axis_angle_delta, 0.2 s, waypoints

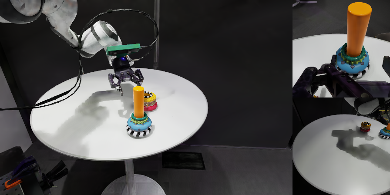R 598 35 142, -28 -80 -53, -95 32 0, 78. Camera 186 -479 482, 61 63 -49, 72 -70 -1

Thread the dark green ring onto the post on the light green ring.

done
